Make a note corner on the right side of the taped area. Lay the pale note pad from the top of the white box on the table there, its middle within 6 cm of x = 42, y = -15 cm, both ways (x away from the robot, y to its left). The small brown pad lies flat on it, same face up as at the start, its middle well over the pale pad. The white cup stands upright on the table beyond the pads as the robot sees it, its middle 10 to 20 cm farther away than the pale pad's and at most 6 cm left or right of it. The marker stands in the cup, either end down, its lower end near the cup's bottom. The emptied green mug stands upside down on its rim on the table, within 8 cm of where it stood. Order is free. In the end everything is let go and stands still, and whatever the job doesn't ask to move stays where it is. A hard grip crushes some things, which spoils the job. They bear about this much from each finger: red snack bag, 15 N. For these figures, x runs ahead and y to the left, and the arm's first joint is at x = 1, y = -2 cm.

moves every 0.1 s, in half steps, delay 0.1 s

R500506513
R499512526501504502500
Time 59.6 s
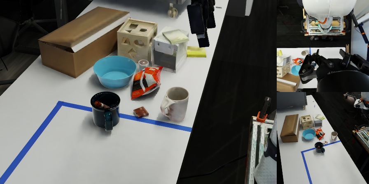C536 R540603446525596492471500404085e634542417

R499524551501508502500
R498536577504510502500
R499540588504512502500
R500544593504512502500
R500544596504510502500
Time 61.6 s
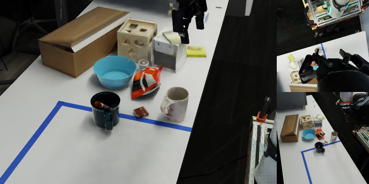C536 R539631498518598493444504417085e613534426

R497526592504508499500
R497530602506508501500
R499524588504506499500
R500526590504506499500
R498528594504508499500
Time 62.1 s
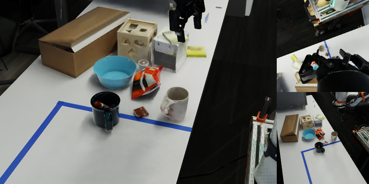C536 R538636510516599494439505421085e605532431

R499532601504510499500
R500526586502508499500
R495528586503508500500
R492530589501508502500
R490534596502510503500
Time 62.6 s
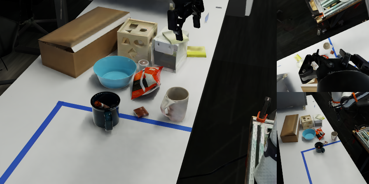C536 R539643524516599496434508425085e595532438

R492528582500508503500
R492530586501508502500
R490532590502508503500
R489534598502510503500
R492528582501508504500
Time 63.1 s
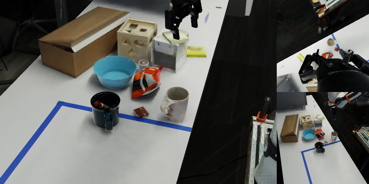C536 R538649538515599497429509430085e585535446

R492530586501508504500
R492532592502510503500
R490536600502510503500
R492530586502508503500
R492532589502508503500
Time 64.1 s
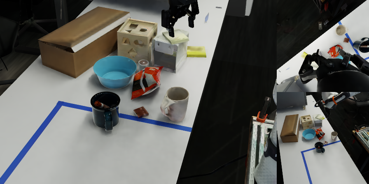C536 R538662564513599498420509441085e566546464

R487536602504508505500
R488532587504506505500
R488534587504506505500
R486536591504508505500
R483538600504510505500
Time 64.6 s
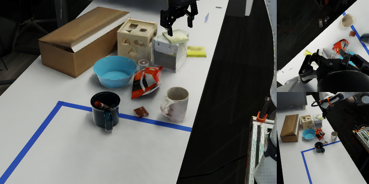C536 R538669578512599500416510447085e561555473

R485532586502508506500
R486536588501508504500
R485536589501510504500
R484538595501512504500
R485530579499510506500
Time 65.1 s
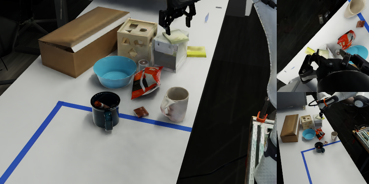C536 R538675593510599503413511451085e558566482

R487530575498510504500
R486526568498512504500
R486522564499512506500
R485518556499510506500
R485516549499508506500
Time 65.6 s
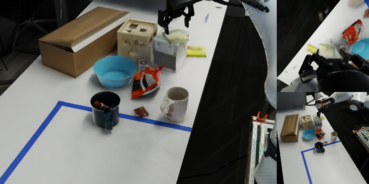C536 R538681604510599504411510456085e558577490

R486510541498508504500
R485506529498508504500
R487504525498506504500
R487502522498506504500
R488502524498506504500
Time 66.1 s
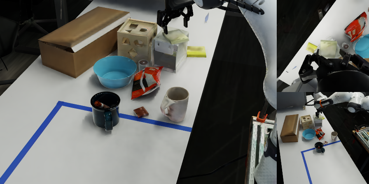C536 R537683609510599504410511457085e558584494

R490504523498508504500
R490504523496508505500
R490502517496506505500
R490500513496504505500
R490498507498504504500
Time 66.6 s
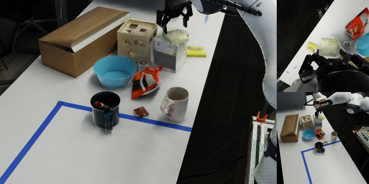C536 R537685612510599504410511459085e559588496

R489496506498504504500
R490494503498504504500
R490494503498504504500
R492496503498504504500
R497498502
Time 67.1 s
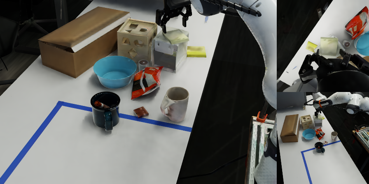C536 R536684612509600504409510460085e559589497

hold
hold
hold
hold
hold
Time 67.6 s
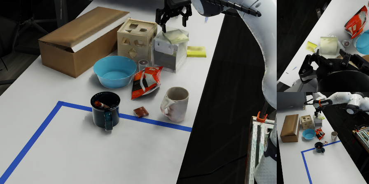C536 R536685612508600503408509461085e560590498

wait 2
R501506494
R503514490
R503522488
R503526488500502500500
R503528488
R503526490
R502522493
R502522496
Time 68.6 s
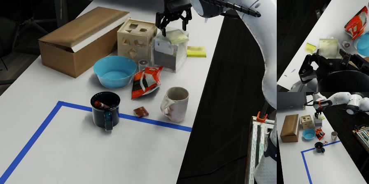C536 R536689610508600501408508461085e560591498

R500522497
R500518497
R500512497
R502508499
R502504499
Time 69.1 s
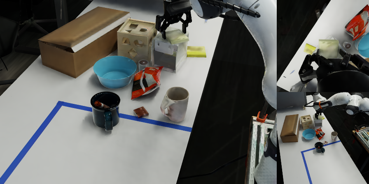C536 R536691610508600501408508461085e559592498

R502504499
R502504499
R502504496
R500500493
R500496493
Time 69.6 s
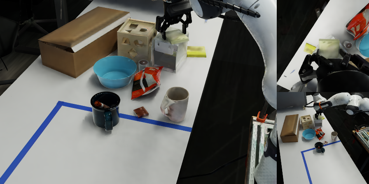C536 R536692611508600503408508462085e559592498

R501496492
R501496492
R501496492
R502496493
R503496498
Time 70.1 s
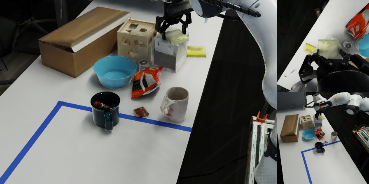C536 R536692610508600503408508462085e559591497

R504496502
R504496505
R504498505
R502498503
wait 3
R504500505
R506502505
R508504507
R509506506
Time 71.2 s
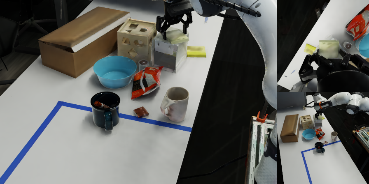C536 R537691610508600503408509462085e559590497

R508510507
R506514505
R506514505
R505514506
R505512506
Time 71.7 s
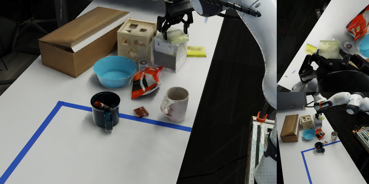C536 R538692610509600503408509462085e559590497

R502512506
R502512506
R502512506
R502512506
R500510507
R499508506
R496504505
R495504504
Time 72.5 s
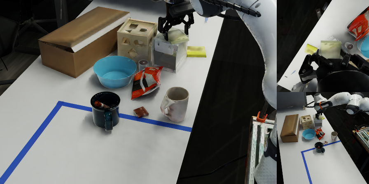C536 R539692610509600503408509461085e559590497

R495504504
R495504504500502500460
R495504504500502500460
R498506501500502500460
R503506498499502498460
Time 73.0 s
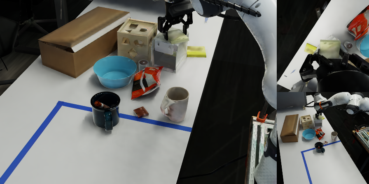C536 R538692611508600503408508461079e559590497

R503506498499502498460
R503504498499502498460
R503504498
R503506498
R503506498
R503504498
R503496498
R503486498
R499472486499500498490
R495458471499498498490
R489458443499492498490
R482460413499486498490
R483464398499484498490
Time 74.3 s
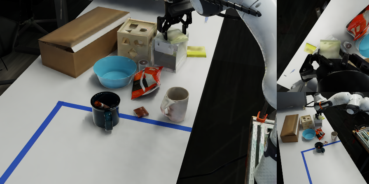C536 R536691609507600504409508459079e558587495

R485470381498484497490
R492472370498482497490
R496476365498480497490
R505474388498484497490
R504474386498484497490
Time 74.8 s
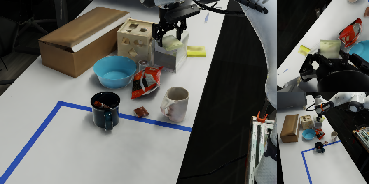C536 R530692594506600504413508451079e555576487

R503474385499482496490
R499478376500480497490
R499476393499484498490
R497478387499484498490
R499478386499482498490
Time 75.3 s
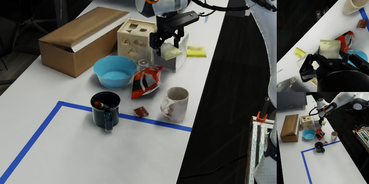C536 R527693579507600505418508443079e553566479

R497480377499480498490
R501478396499482498490
R499476393499482498490
R498476388500482500490
R497480380500480500490
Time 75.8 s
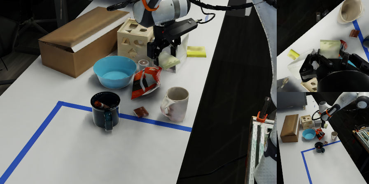C536 R524694566507600505423509436079e553560473

R500478397500482500490
R499478393500482500490
R498478391500480500490
R496480382500480500490
R500478400500484500490
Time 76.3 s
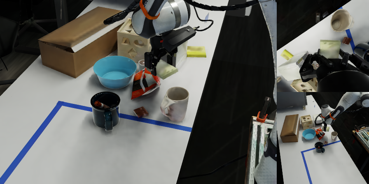C536 R520696551506600506430509429079e554555467

R500480397500482500490
R499480393500482500490
R496482382502480499490
R501480402500486500490
R500480397500486500490
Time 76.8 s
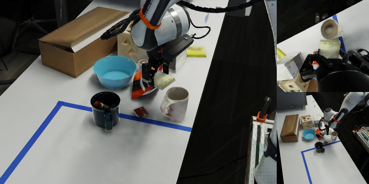C536 R517697537506600506438509422079e555551462

R497482394501486502490
R496484385501484502490
R501482402501488502490
R500482397501488502490
R499482396501488502490
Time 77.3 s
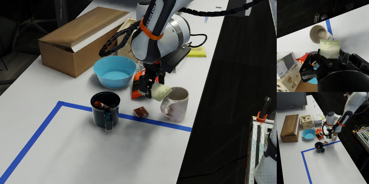C536 R513699523505600507446509416079e555548456

R496484385500486500490
R499484403500488500490
R499492403501488502490
R501502402501486502490
R501510396501484502490
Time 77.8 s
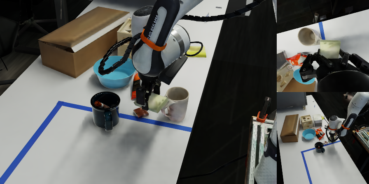C536 R510701510505600508454509412079e555547452

R501526396500484500490
R501538402500484500490
R501550409500482500490
R505540434502488499490
R505548441502488499490
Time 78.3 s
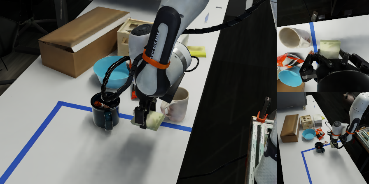C536 R507709494504600507464508407079e550549450

R503550445502488499490
R503550445502488499490
R505538454502490499490
R505534464502494499490
R505528474
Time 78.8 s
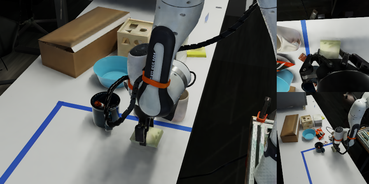C536 R506719487503600508470508405079e543555451

R504526479501498502490
R502522483
R502518483
R502512486
R502510489
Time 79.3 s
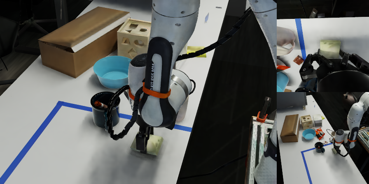C536 R506724486503600508472509404079e539559452

R503510490
R503510490
R504508492
R504502492
R504496492
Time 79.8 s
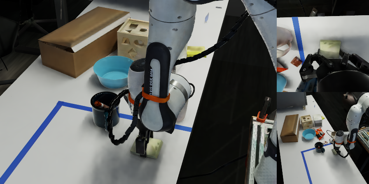C536 R506727485503600508472509404079e537561452

R504496492
R504496492
R504496492
R504496492
R504496492
R504496492
R502494496
R500494500
R500494500500500500514
R500494497500500500507
R504494495499500498507
R507494492
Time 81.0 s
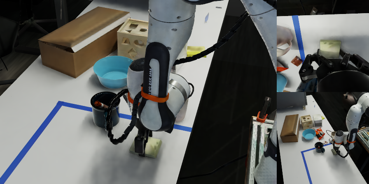C536 R505727486502600509472509405085e537562453

R508494491
R508492491
R508492491
R508492491
R508492491
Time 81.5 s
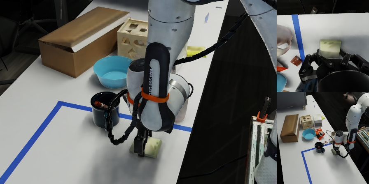C536 R505727486503600509472509404085e537562453

R507492492
R505490494
R505480494
R504472495
R504450495
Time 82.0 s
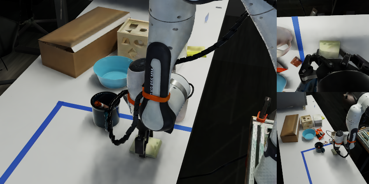C536 R506726485503600508472509405085e538560452

R503432498501498502500
R502420519500490500500
R502414539500482500500
R500422563498474501494
R499432581497466500494
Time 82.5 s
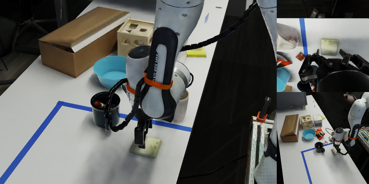C536 R505715488503600507476508403084e546553452

R497446585497464500495
R489456588496462501500
R481460587496462501500
R477464585496462501500
R473470591496460501492
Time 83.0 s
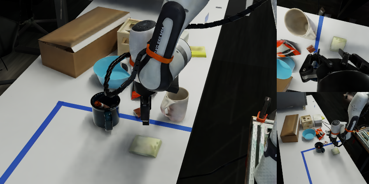C536 R506705504502600506496506400079e556548457

R472476592496458501492
R472484589496460501494
R472506589494458499500
R470528583494458499500
R468542570494462499500
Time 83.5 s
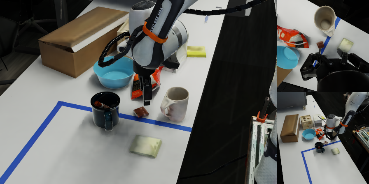C536 R505699520501600504519504402072e559549463

R470562550494466502500
R473570533496470501500
R474570522496474501500
R473564518497478502500
R472554516498480504500
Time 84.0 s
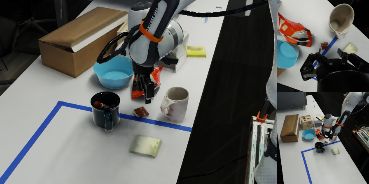C536 R504706525502600501533500406072e558554470

R473546518498484504500
R473542518501486504500
R475542517501486504500
R475542514501486504500
R476542511499486506500
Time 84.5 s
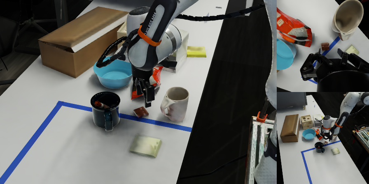C536 R504710526503600500538499408072e556557473

R477538513499488506500
R477532513502490506500
R475528514502492506500
R477524513502494506500
R476524511502494506500
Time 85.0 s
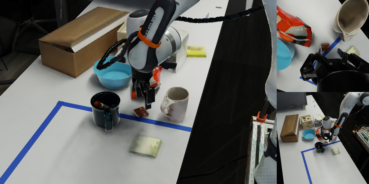C536 R504712526503600499540498408072e555559474

R477524513502494506500
R482524509501494504500
R486518505
R492510503
R496502501
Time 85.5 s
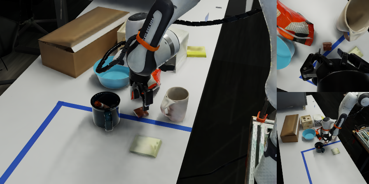C536 R501715528500600500543500410072e554561476

R497496500
R500494497
R500494497
R502494496
R502494496
